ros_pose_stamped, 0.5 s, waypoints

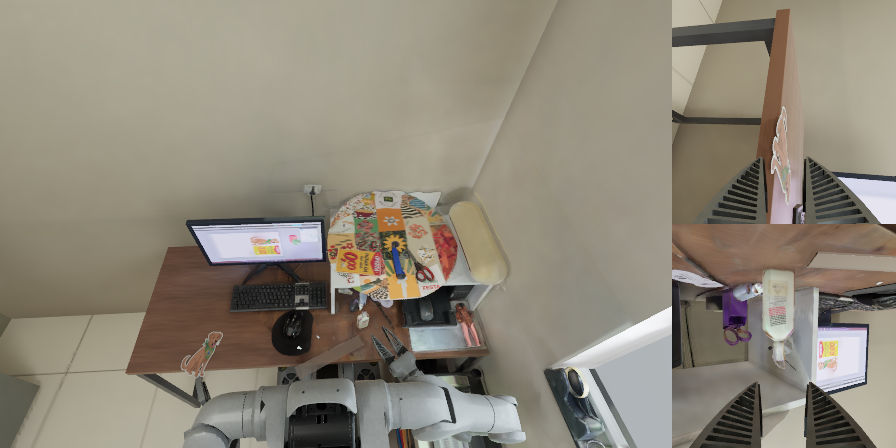R 329 -210 152, 86 50 -2, -50 86 0, 46. L 215 497 22, 86 48 -18, 16 8 98, 38. Camera -126 -26 1398, 63 -3 -77, -5 -100 -1
right_pose: {position: {x: 0.3293, y: -0.2097, z: 0.1522}, orientation: {x: -0.187, y: 0.687, z: 0.183, w: 0.677}}
right_gripper: {position: 0.0458}
left_pose: {position: {x: 0.2155, y: 0.4972, z: 0.0221}, orientation: {x: 0.391, y: 0.662, z: 0.553, w: 0.322}}
left_gripper: {position: 0.0382}

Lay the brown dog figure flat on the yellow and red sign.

right_pose: {position: {x: 0.3291, y: -0.2096, z: 0.1522}, orientation: {x: -0.187, y: 0.688, z: 0.182, w: 0.677}}
right_gripper: {position: 0.0476}
left_pose: {position: {x: 0.2157, y: 0.4945, z: 0.0100}, orientation: {x: 0.381, y: 0.653, z: 0.567, w: 0.328}}
left_gripper: {position: 0.0385}
